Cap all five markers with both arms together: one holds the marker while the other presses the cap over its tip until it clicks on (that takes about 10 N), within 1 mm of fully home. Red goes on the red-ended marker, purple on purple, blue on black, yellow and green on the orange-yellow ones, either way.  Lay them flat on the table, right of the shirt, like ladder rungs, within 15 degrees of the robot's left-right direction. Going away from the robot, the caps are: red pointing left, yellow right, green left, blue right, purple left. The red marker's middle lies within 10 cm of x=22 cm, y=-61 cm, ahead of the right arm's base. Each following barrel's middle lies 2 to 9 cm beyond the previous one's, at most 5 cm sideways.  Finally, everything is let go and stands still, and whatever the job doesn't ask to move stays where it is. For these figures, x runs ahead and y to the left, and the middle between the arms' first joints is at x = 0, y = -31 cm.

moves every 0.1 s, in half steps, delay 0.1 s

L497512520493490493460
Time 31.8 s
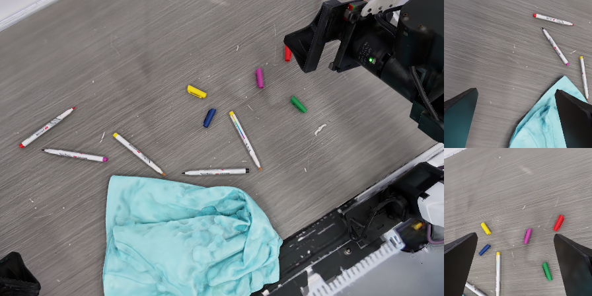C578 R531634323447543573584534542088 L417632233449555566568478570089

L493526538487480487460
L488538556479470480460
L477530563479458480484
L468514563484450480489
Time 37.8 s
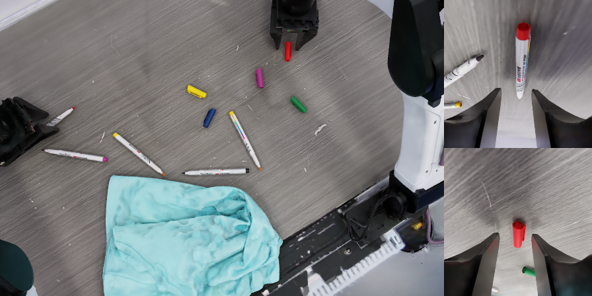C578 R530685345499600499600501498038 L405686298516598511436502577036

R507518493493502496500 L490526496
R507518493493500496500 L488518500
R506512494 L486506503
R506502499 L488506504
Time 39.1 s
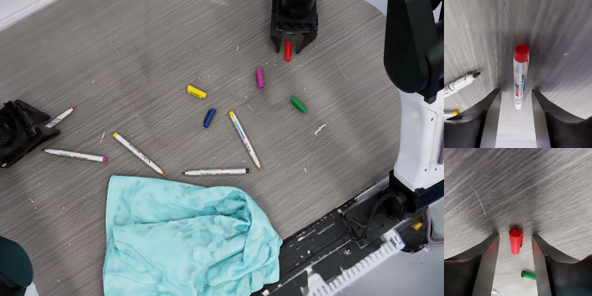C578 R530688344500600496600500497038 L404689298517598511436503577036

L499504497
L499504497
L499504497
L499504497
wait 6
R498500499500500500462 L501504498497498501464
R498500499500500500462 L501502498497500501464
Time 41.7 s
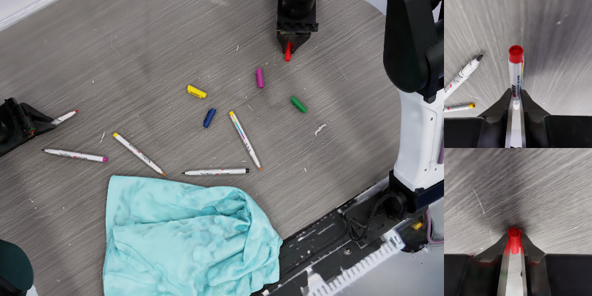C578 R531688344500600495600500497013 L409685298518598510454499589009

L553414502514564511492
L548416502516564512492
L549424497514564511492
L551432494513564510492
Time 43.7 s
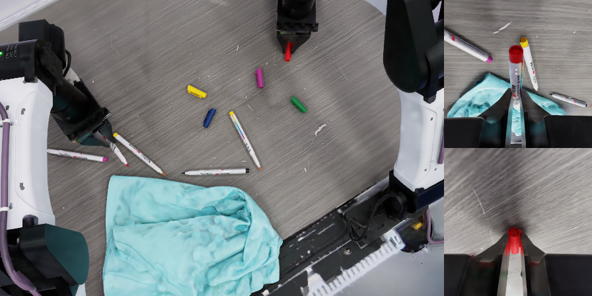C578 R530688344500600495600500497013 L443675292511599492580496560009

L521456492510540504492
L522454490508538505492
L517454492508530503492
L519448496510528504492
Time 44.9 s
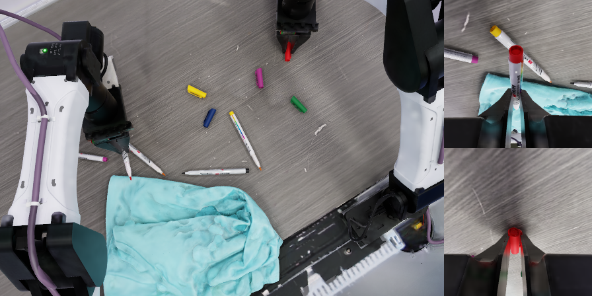C578 R530688344500600495600500497013 L450677289506599487596498527009

L507438504513504501492
L507440504513504501492
L506450506513502501492
L505468508509502501492
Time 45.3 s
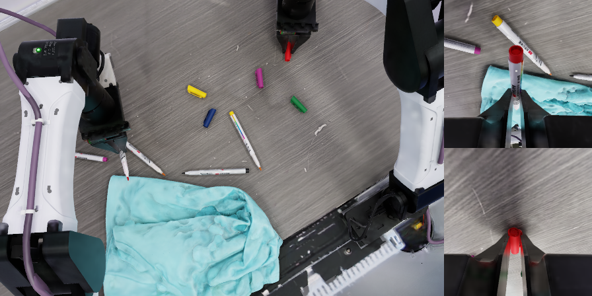C578 R530688344500600495600500497013 L450670288505599491597497526009

L503490507
L500508504
L498518499
L499520497
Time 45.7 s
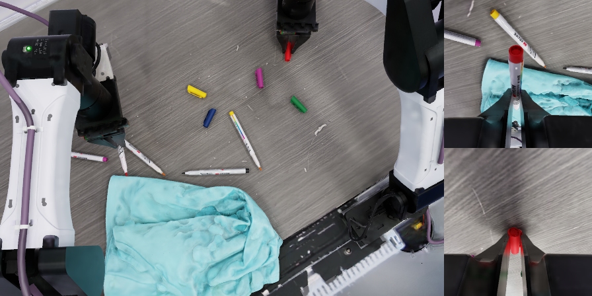C578 R530688344500600495600500497013 L451666289505600495597496525009

L498520499
L498518499
L498518499
L501518498
L500512500
L500506500
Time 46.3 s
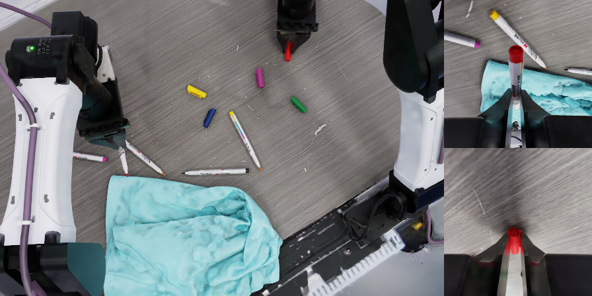C578 R530688344500600495600500497013 L451668289505600493597497525009

hold
hold
hold
L511498497502516501492
L521498492501532503492
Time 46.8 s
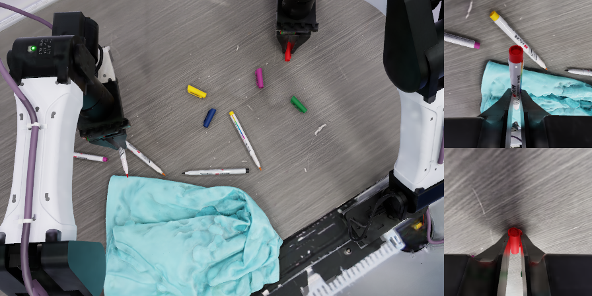C578 R530688344500600495600500497013 L451669289505600492597497524009

L529496487501546506492
L535488489504554505492
L534480491507558504492
L526468495511558505492
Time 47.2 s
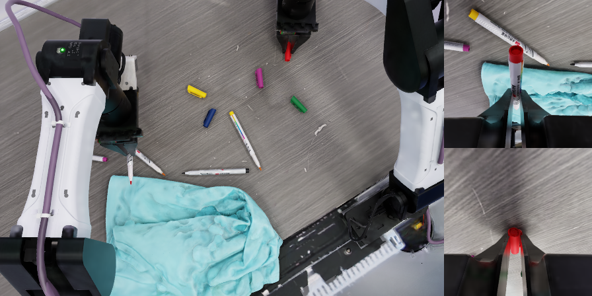C578 R530688344500600495600500497013 L457673285501599486600499501009

L524458496514558504492
L524454499515558502492
L524454499515558502492
L526458500515558502492
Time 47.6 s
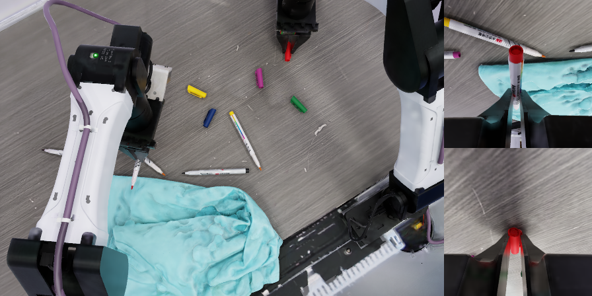C578 R530688344500600495600500497013 L462671283496599487596500473009

R499478506505500503490 L528462496512558503492
R495458511512500507490 L527462498512558503492
R489432514519500512490 L526460500513558501492
R484406518525498516490 L526460500513558501492
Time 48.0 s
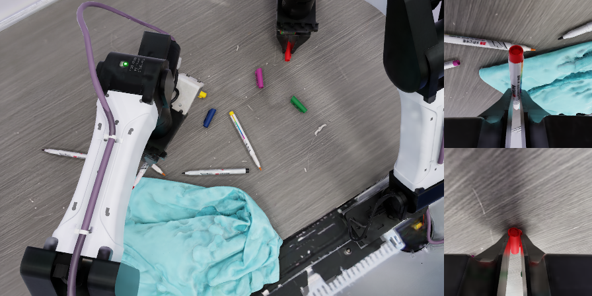C578 R530687344500600496600500497013 L467671281492599489587501450009

R464400497524490526490 L526458500513558501492
R446412473518482535490 L528458501513556501492
R451444465509482531490 L520462503513544501492
R439470450500476533490 L520464503513542501492
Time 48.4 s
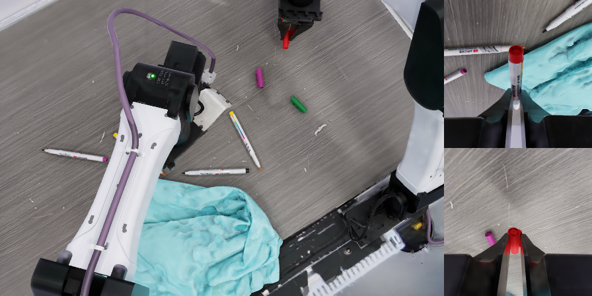C578 R526673343487599506599513502013 L472669278488599492568502426009

R434480447497472536490 L520466503512544500492
R443484455499476532490 L514466504512536500492
R436474451499472535490 L517464503513538499492
R429466451501470540490 L523464500513542499492
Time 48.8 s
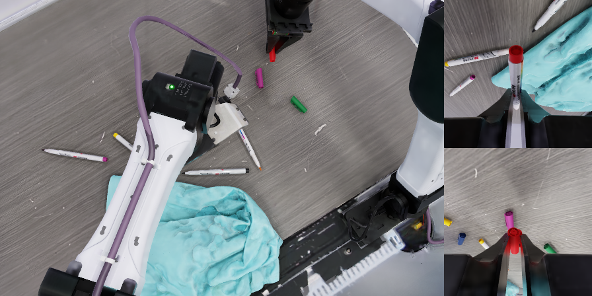C578 R518673336476597499596524511013 L475669277486599495553503415009

R441468458501474536490 L519464500513536499492
R435470450497472538490 L525462501513540499492
R431468448496470540490 L525462501513544499492
R441472454497474536490 L520466503513536499492
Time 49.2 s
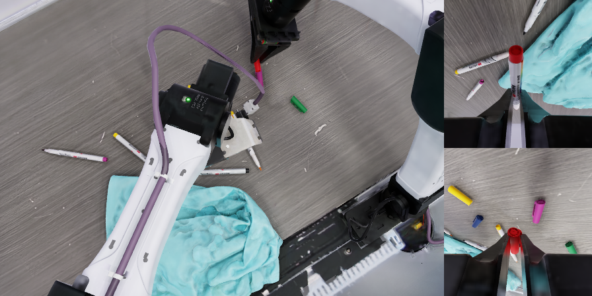C578 R510670330463592492590538520013 L478668275485599499536504407009

R434468447494472539490 L521466501510540499492
R432466443492470540490 L525466501511544497492
R443468452494474536490 L521468501511536497492
R437468446491472537490 L524466499511540497492
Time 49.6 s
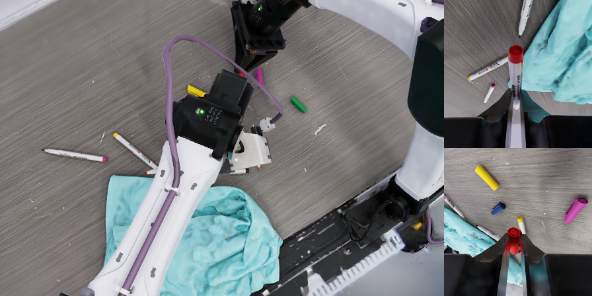C578 R503668323454587484583549527013 L481667274484599501519504402009

R433470441489470540490 L528464501511544497492
R443474452489474536490 L523466500511536497492
R435476445487470536490 L526466500511540497492
R432478443483468539490 L527466498510542499492
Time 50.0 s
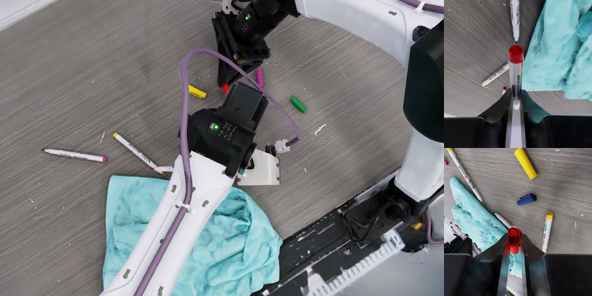C578 R495665316445579473572561533013 L484666272485599504500504400009

R440482456486472534490 L522468499510536499492
R434478451484470537490 L524468499510540499492
R429470448483470539490 L528468496509544496492
R437472458485474535490 L523468498509536496492
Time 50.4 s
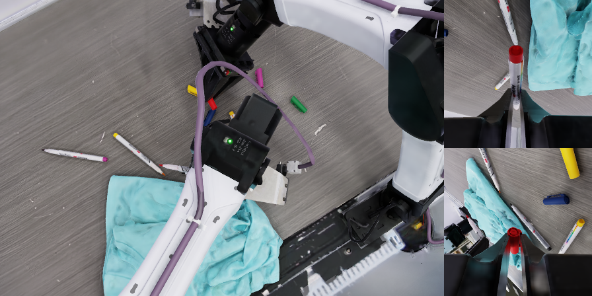C578 R488664309441570460561571535013 L487666271485599507481504402009

R434472451482472536490 L527466498509540496492
R437472449481470535490 L527466498509542496492
R448474458483474532490 L523470498508536498492
R454474457482476529490 L524470496508538498492
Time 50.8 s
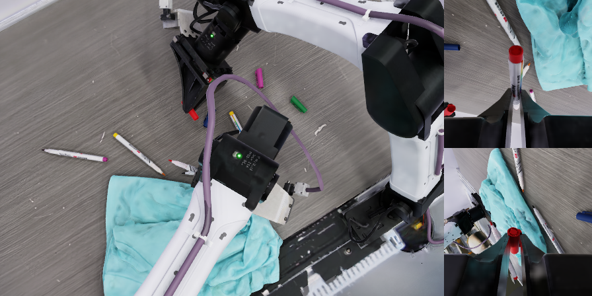C578 R479662303439560448548580536013 L491665269486599510463504407009

R465476457482478524490 L523470498509536496492
R468474461482480524490 L521470497509536496492
R477478469486484519490 L516470501509526496492
R481482469485486517490 L512468503509526496492
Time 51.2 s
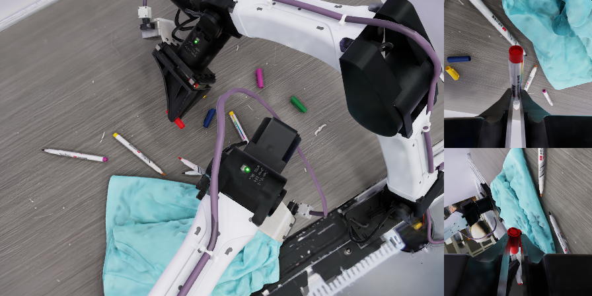C578 R473660298440551439537586535013 L493664267487598512446504416009

R485484474486488515490 L508470505509524496492
R485484474489488514490 L505472503509524496492
R485484474489488514490 L505470503509524496492
R489484476490490513490 L505472503509518496492
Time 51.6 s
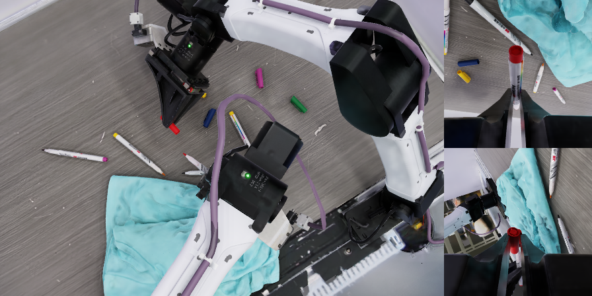C578 R471660295441548435534588534013 L494664268488598514438503422009

R490486478490490513490 L499472506509512496492
R493488477491490511490 L493474507508504495492
R494488480491490511490 L490476508508502495492
R494488482492492509490 L494474506508500495492
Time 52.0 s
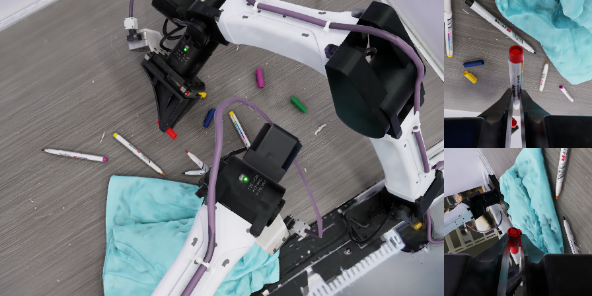C578 R470659293442546433531589534013 L494664268489598515434504425009

R497488486492494509490 L494474506508500495492
R499490490493494507490 L492474505508498495492
R499490490495496508490 L492474505508498495492
R498490492495496508490 L492474505508498495492
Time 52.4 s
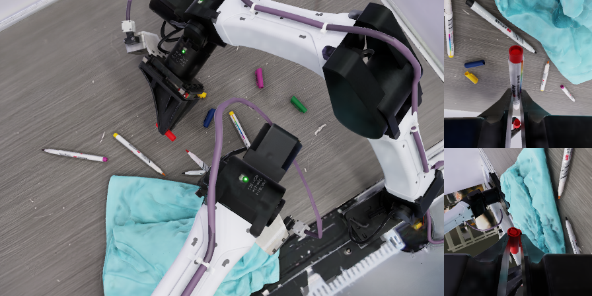C578 R470659292442545432531589533013 L494664268489598515433504425009

R498492492495496508490 L492476505508498495492
R499494494496496507490 L495484504505498496492
R499498497 L499496502
L500506500
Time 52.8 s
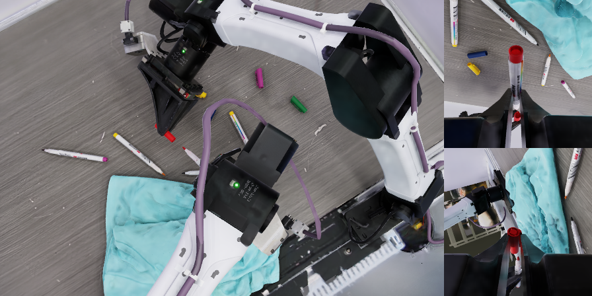C578 R470657291442541430527591532013 L493660269491598519434508425009

L503508499
L501508498
L503506499
L503506499
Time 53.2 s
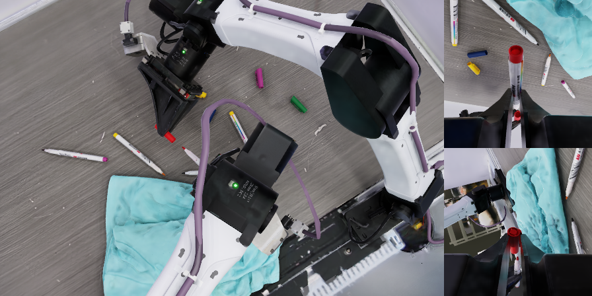C578 R470657291442541429526591531013 L493660269491598519434508425009

L503506499
L501504498
L501504498
L501504498
L503504499
L501504498
L500504500
L500504500
L500504500
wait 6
R500502500 L496498502
R500504500 L494498506502500501492
R500506500503500499490 L490496508
R502506501 L487496509502498504492
R502506501504500500490 L486496510
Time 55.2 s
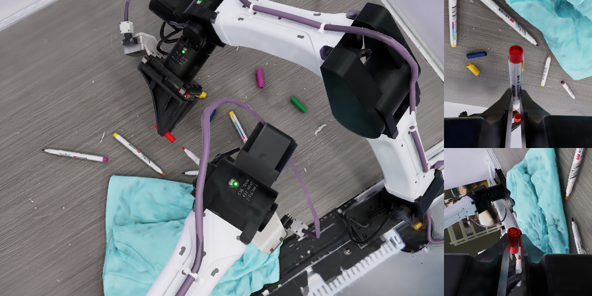C578 R470657291442541429526591531013 L492660269491598518435508425009

R502506501 L488496511
R503506499 L487494513
R503506499 L487492513
R503506499 L489490514504500500492
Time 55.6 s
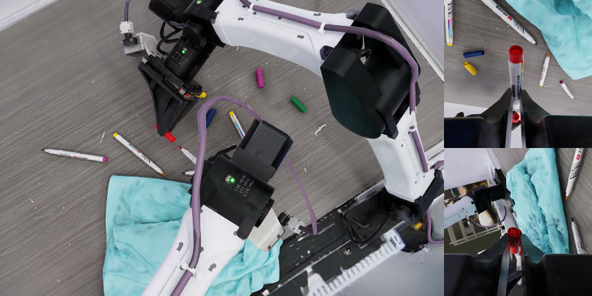C578 R470658291442541429527591532013 L491661269490598517435507424009

R503506499 L492490514
R504504498502498501490 L492490514
L493490515
R501496498 L493490515
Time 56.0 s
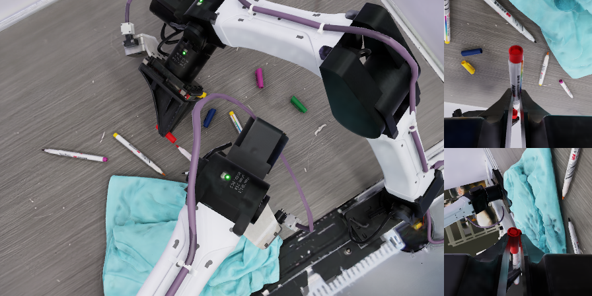C578 R470659292442542430526591533013 L490661270490598517436507424009

R501496498 L493490515506502499492
R502494497 L494490513506502499492
R501494498 L497490512
R502494497 L496490510
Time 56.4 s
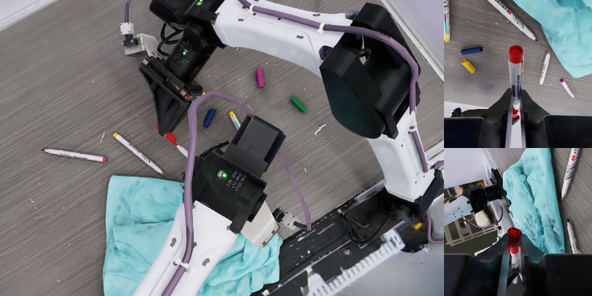C578 R470659292442542430526591533013 L489661271490598518435507424009

R502494497 L495490508
R502494497 L496490507
R501494498 L496490507
R502494497 L497492505
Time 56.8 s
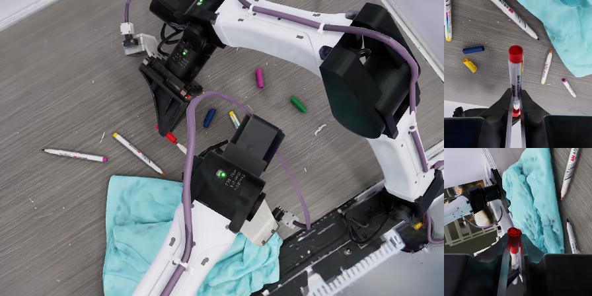C578 R470659292443542430526591534013 L489661271490598519435508424009

R502494497 L498492503
R501494498 L499492502
R500494500 L501492498
R499494502 L501492498
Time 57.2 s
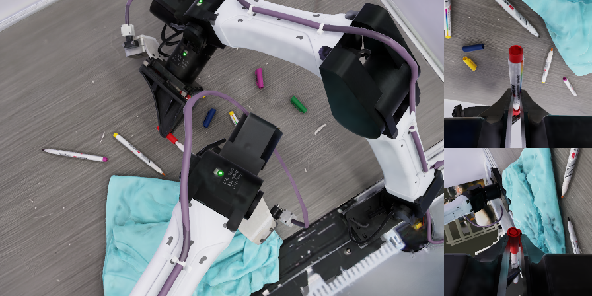C578 R471659291443543429527590533013 L489661272490598519435508424009

R497494501 L501494498
R496494502 L503494499
R496494502 L503494499
R496494502 L503494499
R496494502 L503494499
R497496501 L503494499
R497496501 L503494499
R497496501 L502494501
R498496503 L502496501
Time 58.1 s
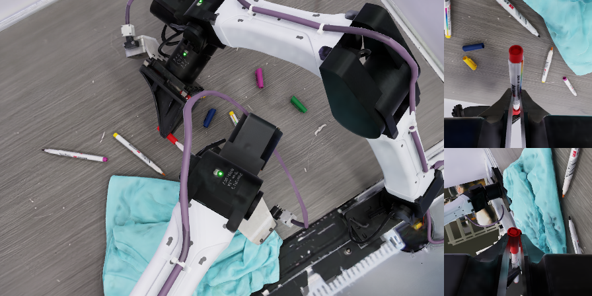C578 R471659291443542429527591532013 L488661272490598519435508424009

R498498503 L503496499
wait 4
R497500498502498504490 L495498504500498500492
R498500492 L487500506
R499500487501496503490 L480500509502496501492
R499500483501494503490 L474500512502494501492
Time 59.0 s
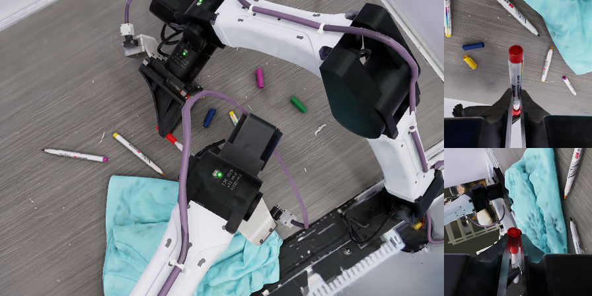C578 R470658291443541429525591533013 L488660272490598520435509424009

R501502479500494500490 L467500512501494503492
R500502477500492500490 L467502512499494502492
R502504482500494500490 L461500513501494506492
R504504486 L461496513504494512492
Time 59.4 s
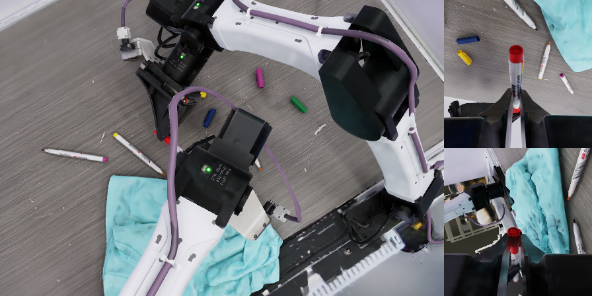C578 R470658289444541428524591533013 L485660273489598519437508423009

R513506480494494494490 L445492520507490519492
R521508471491494487490 L433486524510488525492
R529508464484494480490 L422480527514486530492
R536506454478494475490 L407474532515484536492
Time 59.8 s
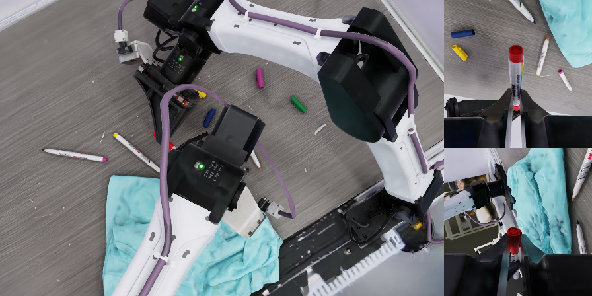C578 R469657288444540427523592533013 L483660274488597520438508422009

R540506447476494471490 L400470536518482539492
R545504443473492467490 L392466541521480542492
R545504443473492467490 L391466543523480543492
R548504443473492467490 L391464543523480543492
R547504444473494467490 L394466542521480542492
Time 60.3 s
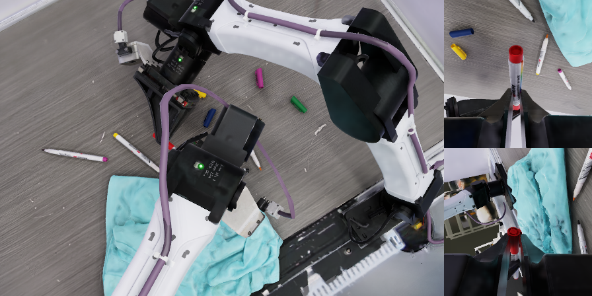C578 R469657288445540427523592533013 L482660274487597520438508422009

R547506444473494467490 L394466542521480542492
R533508462482496477490 L422478531516486531492
R524510477489496484490 L444486522511490524492
R519512481492498486490 L451490519509492520492
R517512487495498490490 L465494514508494514492
R514510492496500491490 L478498510505496510492
R512510496497500493490 L487500506503498507492
R511510497499500494490 L495502504502500504492
R509510501499500494490 L501504503501500503492
R509510501 L506504501500500500492
R508510503500500496490 L511506497499502497492
R505510503502500497490 L515508498
R506510506 L518508497498502496492
R506510509502502497490 L522506495
R506510509 L522506495
R505510510 L519506496
R505510510 L518506497
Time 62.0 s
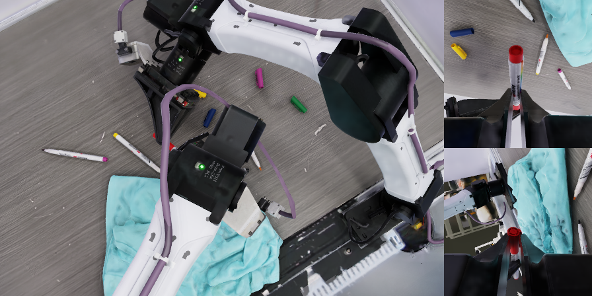C578 R470657287445540427523592533013 L483659274487597520438508422009

R505510510 L518508497
R505510510 L518508497
R505510510 L518508497
R504510509 L517506496
R503510511 L515508498
R501510510 L514508497
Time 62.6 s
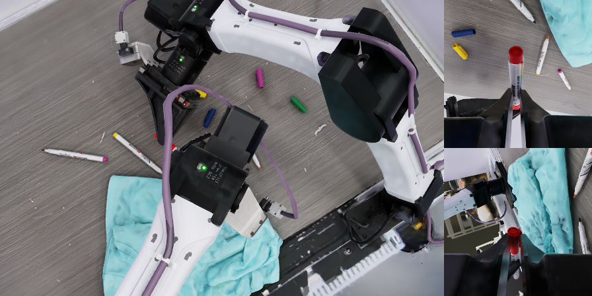C578 R470657287445540426524592532013 L484659274487597520439508422009

R499510509 L511508497
R496510510 L509510496
R496510510 L508510498
R496510510 L508510498
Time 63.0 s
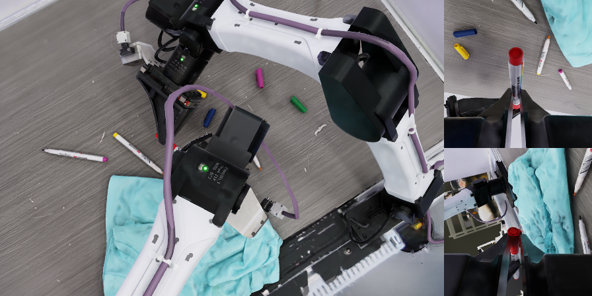C578 R471657287445540426525592531013 L484659274488597521438509422009

R496510510 L507508497498504499517
R495510508 L507508497497504498517
R495510508 L507508497497504498515
R498506499 L491506504
R509514494499498494490 L470482507501492503500
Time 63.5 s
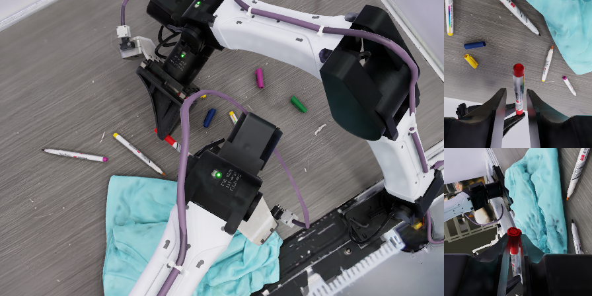C578 R470658290443541429523591535013 L489659272492598519435509424025

R515524495500494493490 L465458504501490506500
R539532498508484486490 L455442496501474503500
R558538501517476477490 L446438481499462502500
R575540504524468473490 L435454469496448500511
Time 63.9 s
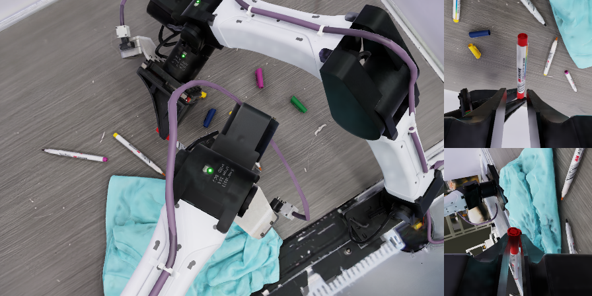C578 R471659291445545429521589540013 L488654274493597522439513422025

R592542501527464468490 L426464461494440499511
R601542497528462466490 L428468460498438496508
R605540495529460464490 L434464461500436496500
R604536496530460467490 L440466467501436494500
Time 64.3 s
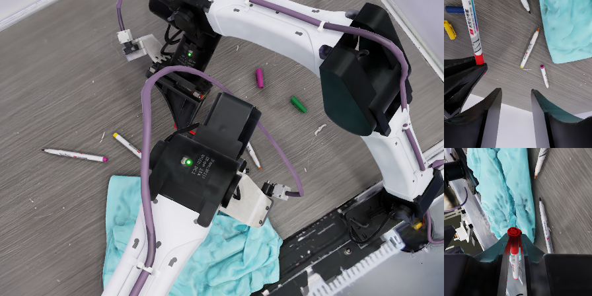C578 R479662293459561432520579559013 L481651272489598517460512409035

R602528500532458471490 L444468469503436492500
R600520499535458475490 L447476476503436492500
R601512497537458478490 L451482476503436492500
R603506494539458479490 L457486482503436492500
